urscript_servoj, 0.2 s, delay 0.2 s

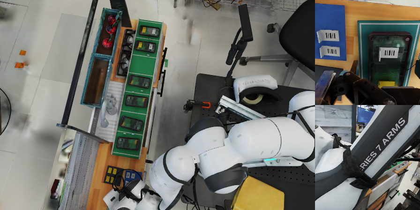R joints 20 72 15 -79 -43 152 53, 592 388 15, 15 1 -99, -14 99 -1, 87. Camera 455 201 1291, 5 -24 -97, -98 -19 0
servoj([0.3406, 1.2485, 0.2663, -1.3736, -0.7487, 2.6557, 0.9259])
rq_move(4)

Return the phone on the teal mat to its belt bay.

servoj([0.3489, 1.2399, 0.2470, -1.3913, -0.7618, 2.6975, 0.9580])
rq_move(44)
